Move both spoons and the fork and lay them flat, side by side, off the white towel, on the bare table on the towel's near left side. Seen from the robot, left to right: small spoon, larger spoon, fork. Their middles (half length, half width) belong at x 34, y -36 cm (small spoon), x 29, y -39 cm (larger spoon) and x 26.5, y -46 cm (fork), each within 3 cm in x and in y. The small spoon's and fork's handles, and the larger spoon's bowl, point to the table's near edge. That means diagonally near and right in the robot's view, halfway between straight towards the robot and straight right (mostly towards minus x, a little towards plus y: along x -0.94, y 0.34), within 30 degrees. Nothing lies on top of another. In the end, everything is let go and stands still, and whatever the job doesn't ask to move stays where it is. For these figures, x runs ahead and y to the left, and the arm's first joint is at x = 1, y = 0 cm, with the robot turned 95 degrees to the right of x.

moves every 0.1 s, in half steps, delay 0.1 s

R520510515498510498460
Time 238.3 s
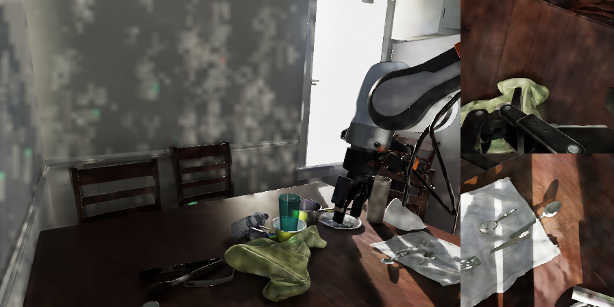C513 R562580407484599497429486431088e642476319

R543522530496520498460
R565532546497530496460
R577538558497536496460
R577538560497538496462
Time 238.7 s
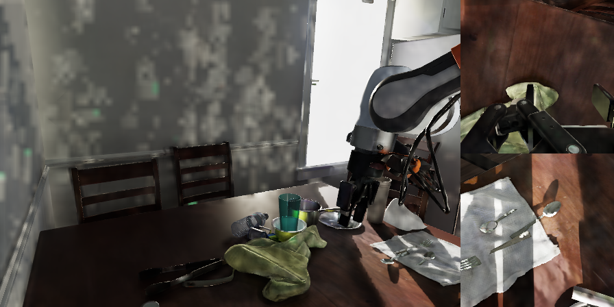C513 R569583411484599496422485439055e640475320

R577538560497538494472
R575540560499538494482
R573538560499538492492
R575538562499538492500
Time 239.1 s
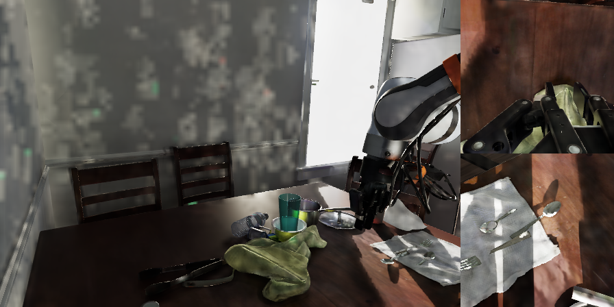C513 R579588418485599496413485453027e637474322

R577536564497538492500
R576534566497538492500
R578534568497538492500
R580536570497538492500
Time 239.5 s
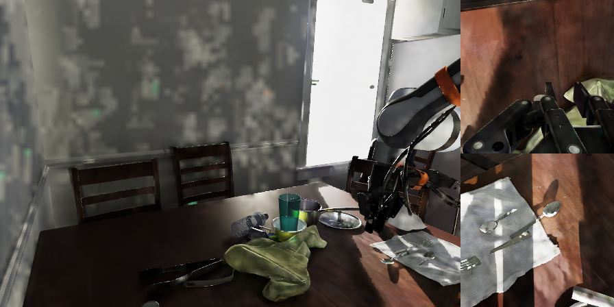C513 R591595425487599497405487472028e632473328

R576534568499538492500
R578536568499538492500
R578536568497538494500
R574536568497538494500
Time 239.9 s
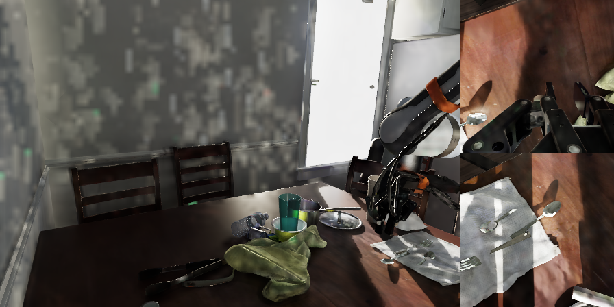C513 R602600433489599498401489490028e628472335

R574536570497540494500
R576536570497540494500
R574536568499538494500
R576538570499538496500
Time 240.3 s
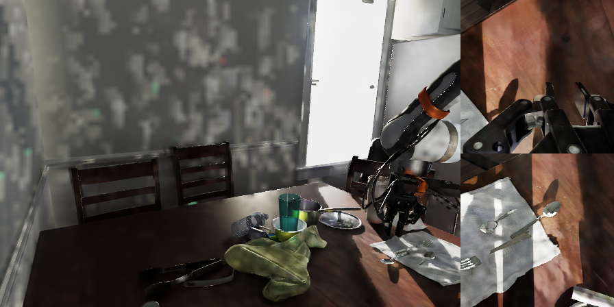C513 R612605441491600498401492509028e623473344

R576538570499540496500
R574538568499540494500
R578538570499540494500
R578540570499540494500
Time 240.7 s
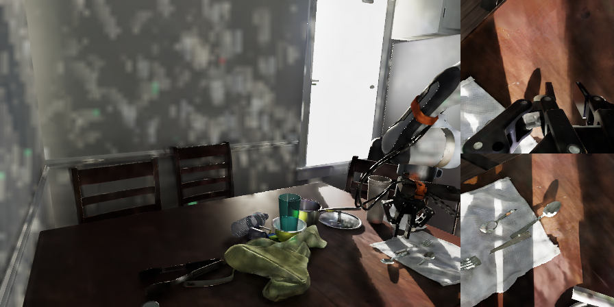C513 R623610449493600499404493527028e619475354

R576538570499538494500
R580538570499538494500
R580540570499540494500
R578538570499538494500
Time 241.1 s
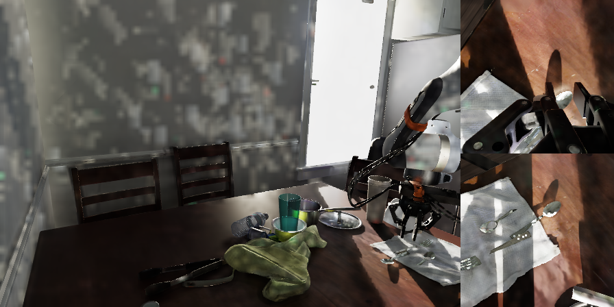C513 R633615456494600499411495544028e616478365

R580540570499540494500
R580540570499540494500
R578540568499538494500
R580540568499538496500
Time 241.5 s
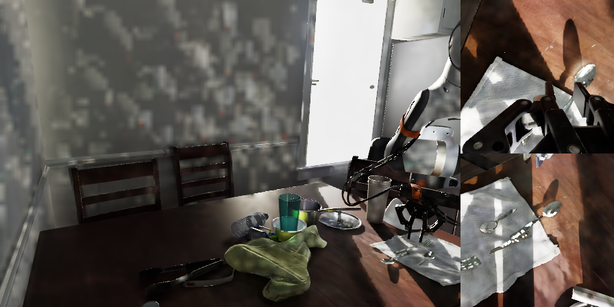C513 R645621464497600500420498560028e614484376

R574538566499538496500
R567534561498534498500
R550526549498526498500
R539522543498522500500
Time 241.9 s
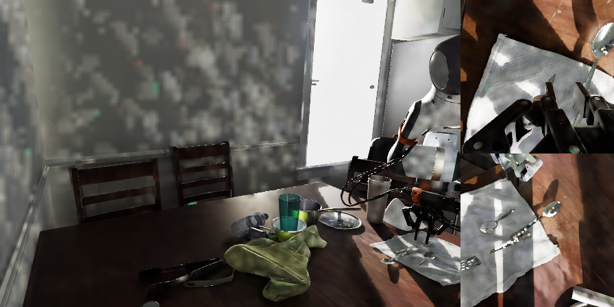C513 R655626472500600501431499572028e613490385

R530516536498520502500
R526512533498518502500
R523510529498516502500
R517508522498512502500
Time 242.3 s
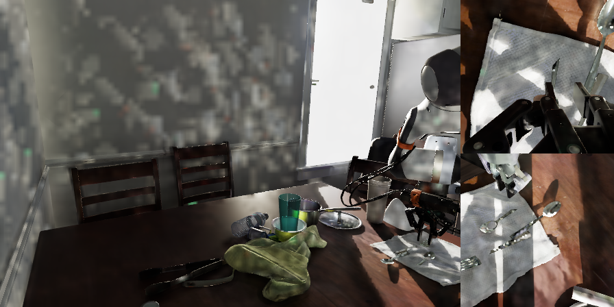C513 R660628475501600501437500577028e613495389

R514506520498512504500
R512506518498512504500
R514504518500512504500
R510504515500510504500
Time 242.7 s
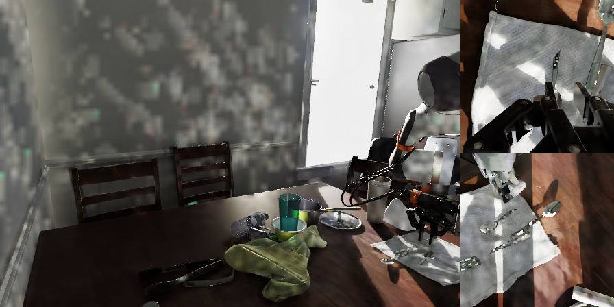C513 R662630477502600500440501580028e613497392

R510504515500508504500
R508502515498508504500
R504502515498508504500
R502500512498506504500
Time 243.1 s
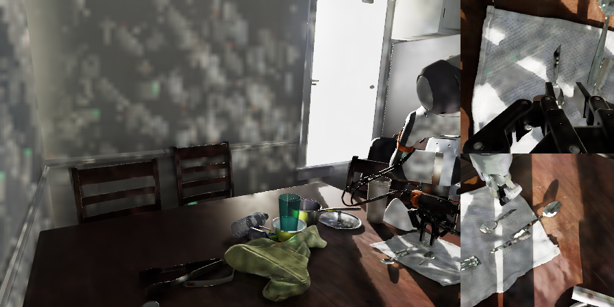C513 R663630478502600500442501581028e614498393

R501500510
R499498508
R499498506
R499496506
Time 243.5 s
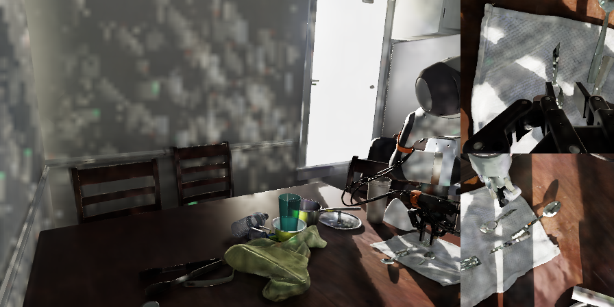C513 R663631479502600500443501582028e614498393

R499498506
R500498504
hold
hold
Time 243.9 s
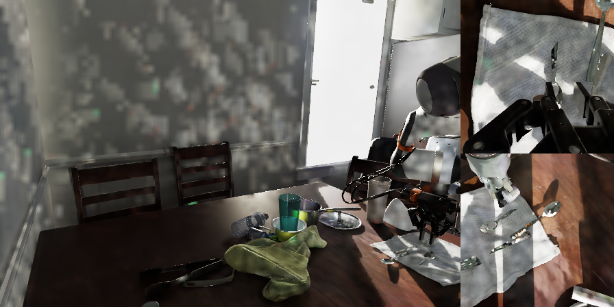C513 R664630479500600499444501583028e614499394

hold
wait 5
R499522496502498500500
R497544494502496500500
R499566494
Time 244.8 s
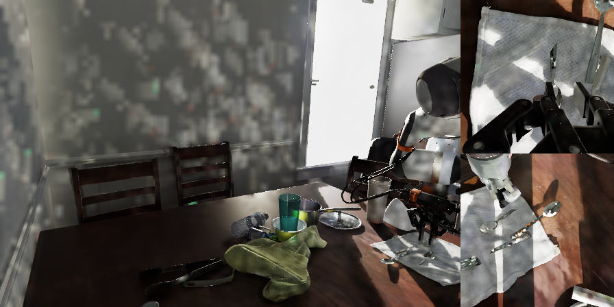C513 R662632479499600499444500583028e614500395

R505574495502494496500
R508562497502494496500
R510552499502494496500
R509542505504494497500
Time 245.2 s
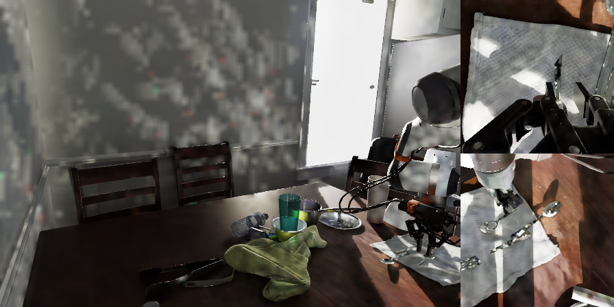C513 R662642477499600498444501583028e615504398

R509528509504494497500
R509526509504494497500
R509522509504494497500
R509518509504494497500
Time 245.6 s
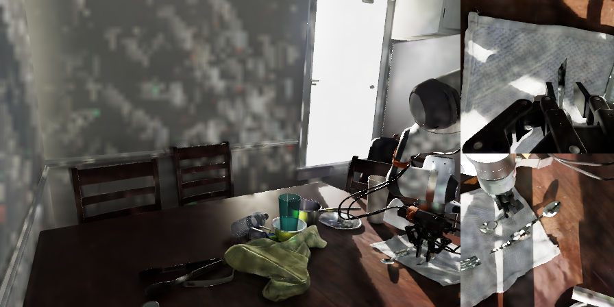C513 R662646477499600498444501583028e615506400

R509518507504494497500
R509518507504494497500
R509518507504494497500
R509516507504494497500
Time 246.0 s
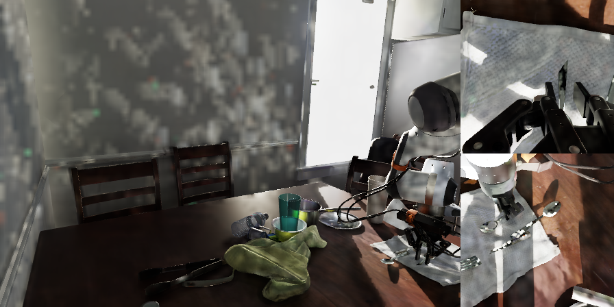C513 R662648477499600498444501583028e615508401

R509514507504494497500
R509510507504494497500
R509508507504494499500
R509506507504494499500
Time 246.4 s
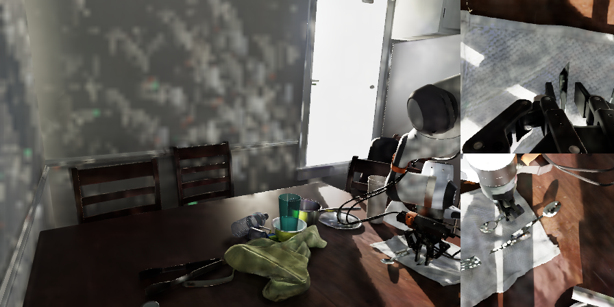C513 R662650477499600498444501583028e616509401

R509506505504494497500
R507506505502494496500
R507506505502494496500
R507506505502494496500
R507506505502494496500
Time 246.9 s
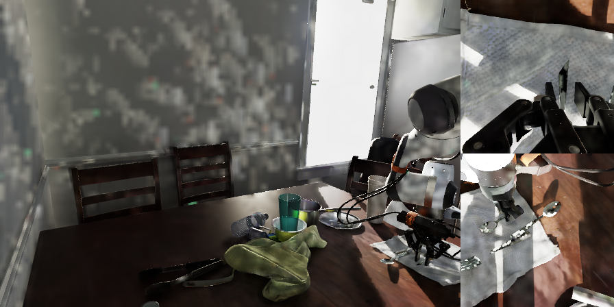C513 R662650478499600499444500583028e616509401

R508504503502494496500
R506504503
R504504500
R502504498
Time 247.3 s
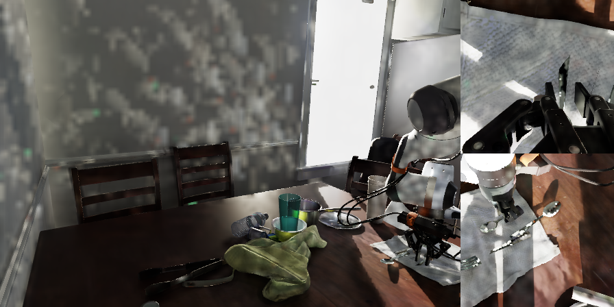C513 R663650478500600500442500581028e616509402

R500504498
R500504498
R500504498
R500500498500500500472
R500498498500500500472
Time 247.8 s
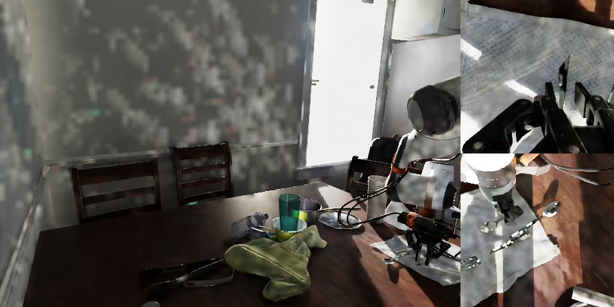C513 R663650479500600500442500581025e616509402

R500498498500500500475
R499498496500502500485
R497498496500502500492
R497498496500502500492
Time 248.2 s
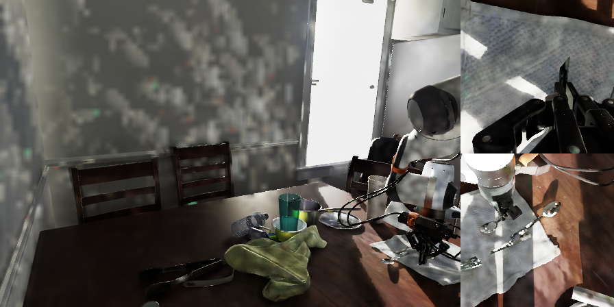C513 R663650479500600500442500581008e616509401

R493472493500500500492
R491446493498498500492
R468438484498482500492
R445432471498466502492
R427436457498454502492
R418442445496448501492
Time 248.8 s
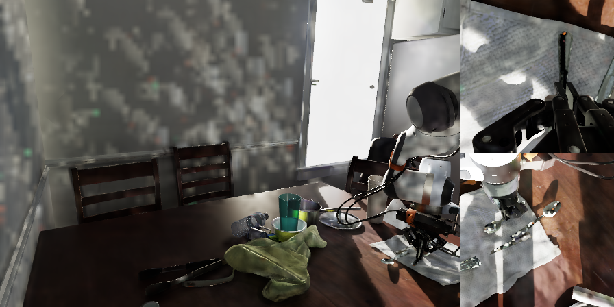C513 R658646479501600501432500573008e614506399

R417448441498446502492
R417454441498446502492
R417460441500444502492
R418466443500444502492
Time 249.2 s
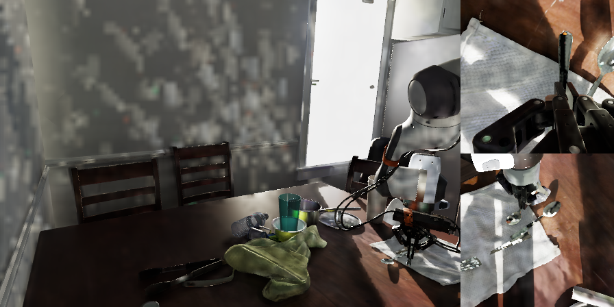C513 R647642474501600500415501552008e611500394

R420468444500444502492
R420470444498444502492
R422470446500444502492
R422472448500444502492
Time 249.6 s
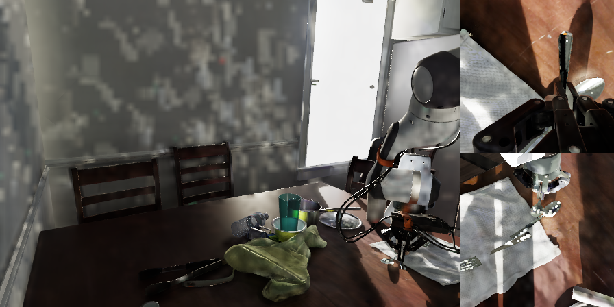C513 R635642469500600500404500526008e609496390

R422472448500446500492
R424472448500446500492
R424474448500444500492
R424476448500444500492
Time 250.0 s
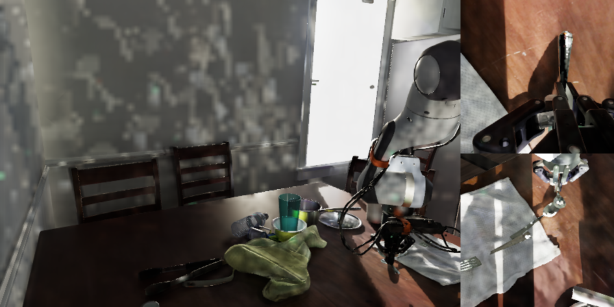C513 R624642464500600500400500499007e607493386

R426480448500444500492
R426484448500444500492
R428488451500444500492
R430492451500444500492
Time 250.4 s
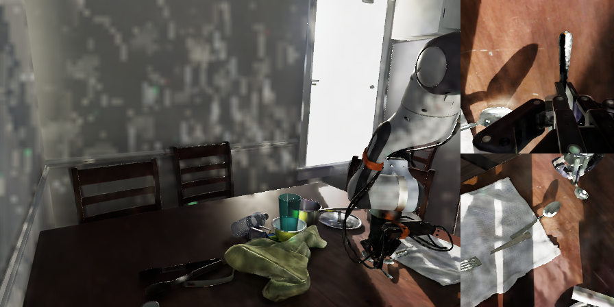C513 R612643459500600500404500472007e605491384

R450488462500460500492
R458490465500464500492
R466490470500468500492
R466492470502468500492
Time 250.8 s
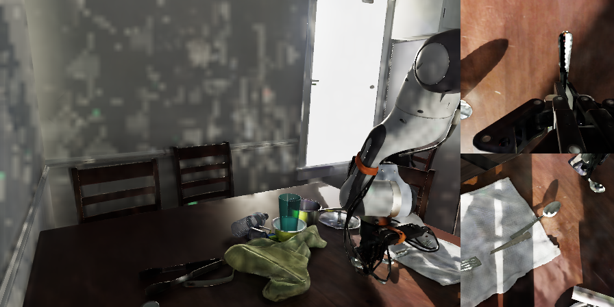C513 R604645455500600499412500453007e604491383

R475490475502476500492
R484496480500484500492
R494500483500490500492
R499502488500492498492
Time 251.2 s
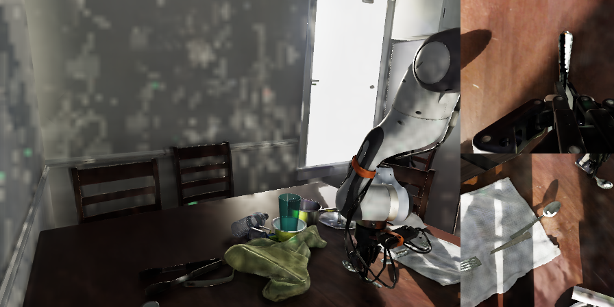C513 R600647453499600500416499445007e603491383

R501504490500494498492
R503506492
R503508492
R503504494
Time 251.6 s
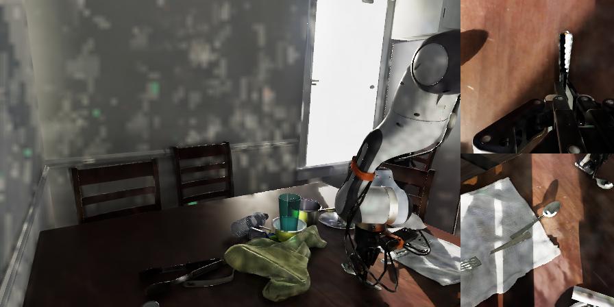C513 R600649453500600500417500444007e603492384

R502504496
R504502499
R504500499
hold
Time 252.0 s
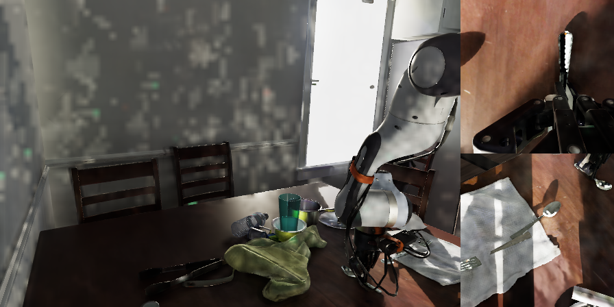C513 R600650452500600500417500444007e602493385

hold
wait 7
R504498499500498500518
R504498499500498500518
R504498499500498500518
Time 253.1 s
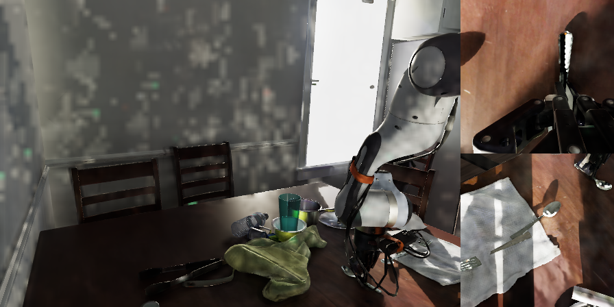C513 R600650452500600500417500444016e602493385

R500500500500500500509
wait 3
R500472500
R502446502
R517432512500518500500
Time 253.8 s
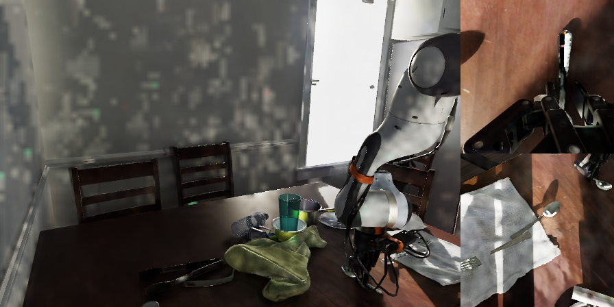C513 R599650453500600500418500443026e603492384

R532422518498534500500
R542426521498546500500
R546434522496552501500
R544446520496554501500
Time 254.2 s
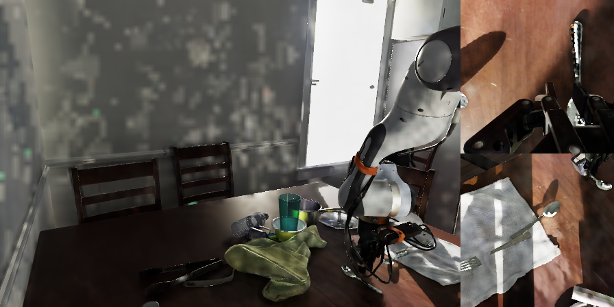C513 R605642458501600502409501459026e604490382

R542456519496556501500
R540466521496558501500
R537472523496558501500
R539478525494558501500
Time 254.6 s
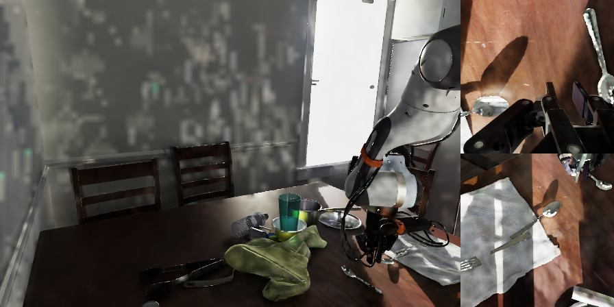C513 R613638462501600503401501485026e605489382

R541486527494558501500
R543490530494558501500
R543494530494558501500
R542496531494558501500
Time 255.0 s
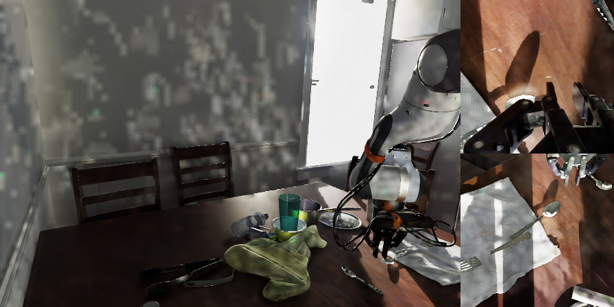C513 R620637467500600502401500512026e606491383

R542496531496558501500
R544494534496558501500
R544494532494556501500
R546494532494556501500
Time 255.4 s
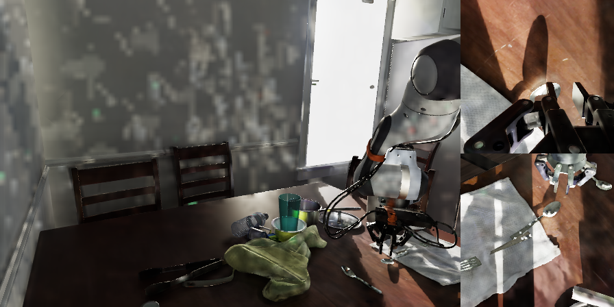C513 R627637472501600502408500539026e605493387

R546494534494558501500
R546494534496558501500
R544494534496556503500
R531494524494542503500
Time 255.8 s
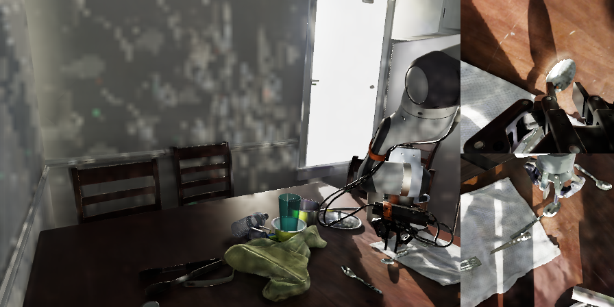C513 R634637477501600503421499562026e605497390

R528492522494538503500
R524492519494536503500
R522492517496534501500
R519492512496528501500
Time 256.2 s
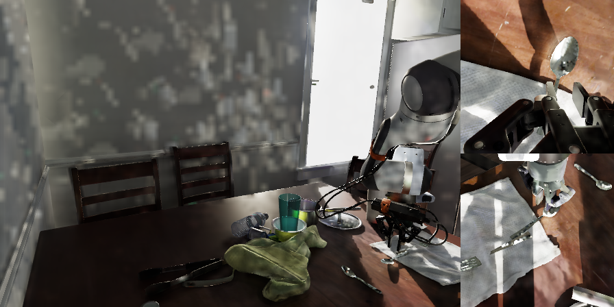C513 R639637481501600502432499574026e605499393

R517492508494526501500
R515490508494524503500
R515490508494524503500
R511488505496520503500
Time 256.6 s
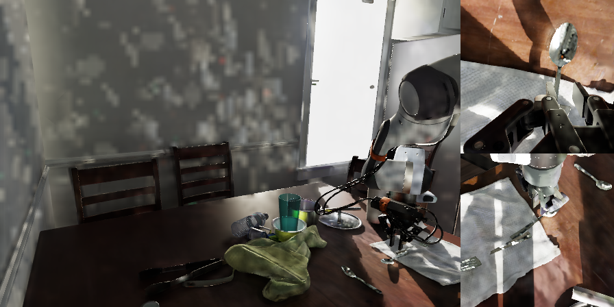C513 R641638483501600502440499580026e605501394

R511488505496518503500
R510490503496518503500
R506490501494514503500
R504490499494510503500
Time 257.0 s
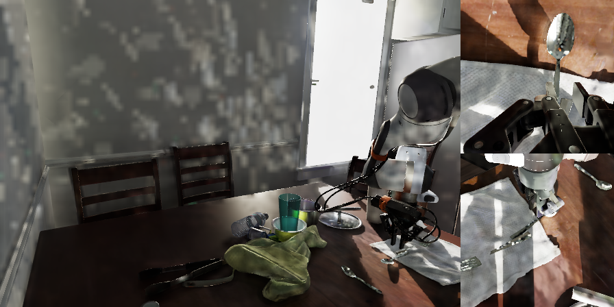C513 R643638484501600502445499584026e606502395

R500488498494508503500
R500488496494506503500
R500488496496506503500
R501488494496506503500
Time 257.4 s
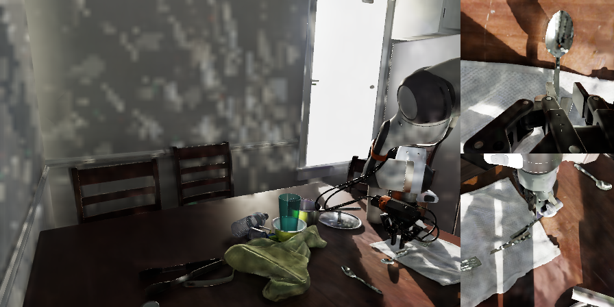C513 R643638484501600502446499584026e606502395

R500488496496506501500
R499490496
R498492498
R499496496
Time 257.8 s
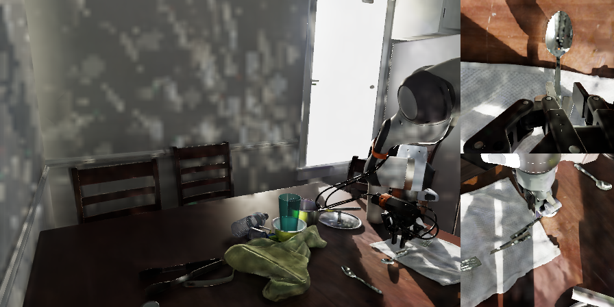C513 R643637484500600500448500586026e606502395

R499498496
R499498496
R499498496
R499498496
R499498496
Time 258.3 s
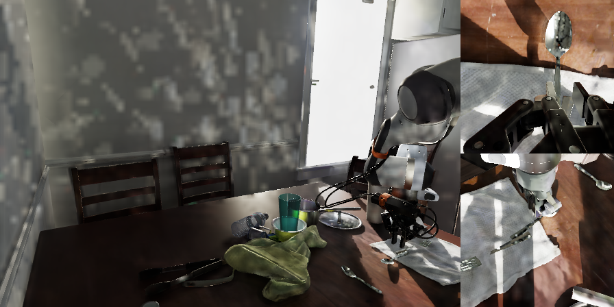C513 R643637484500600500448500586026e606502395

R499498496
R499498496
R500498496
R500498496
R500498496
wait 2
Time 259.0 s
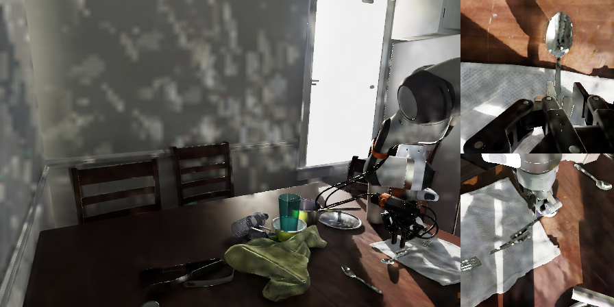C513 R643637484500600500448501586026e606502395

hold
hold
hold
hold
